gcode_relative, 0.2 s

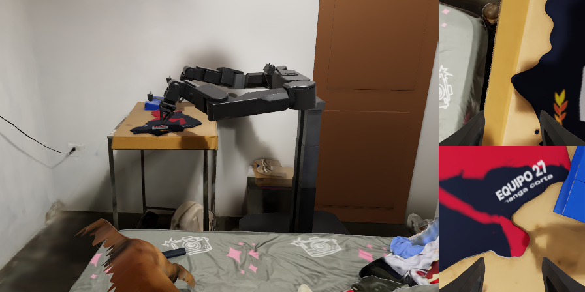R 523 -402 77, 35 4 -93, 20 -98 4, 49. L 603 24 79, 36 3 -93, 10 -100 0, 50. Camera 530 1783 585, -10 -93 -34, -99 11 0

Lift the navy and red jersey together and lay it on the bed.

T1 G91 G1 X3.3 Y-3.2 Z0.4 A1.7 B0.8 C-1.5 S49.9
T2 G91 G1 X2.4 Y-5.7 Z-1.2 A-0.3 B1.1 C1.0 S49.8
